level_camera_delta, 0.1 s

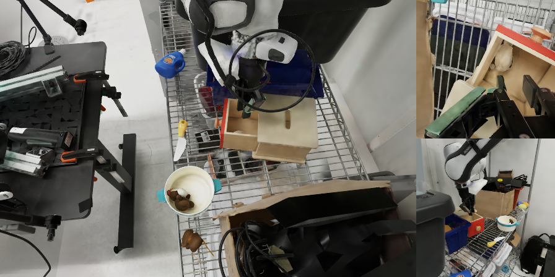R 88 580 375, -1 96 -28, -33 26 91, 28. Camera 713, -1 89 45, 100 1 0

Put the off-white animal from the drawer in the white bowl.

R500503499500500500494
